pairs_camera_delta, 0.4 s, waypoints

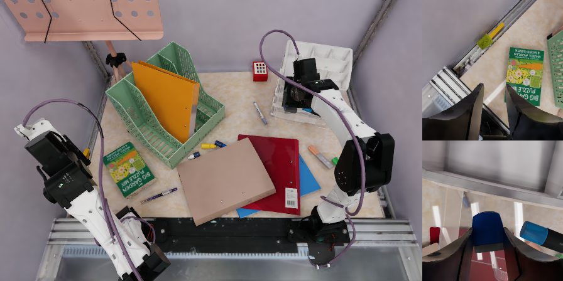R 292 -139 948, 7 -17 98, 99 10 -5, 41. L -397 59 734, -54 -21 81, 72 -62 32, 30. Camera 937, -4 -50 -87

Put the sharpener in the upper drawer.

R: position x=+0 y=+0 z=+0 rotation rx=+0.0 ry=+0.0 rz=-0.2 grip=-12 | L: position x=+0 y=+0 z=+0 grip=-1
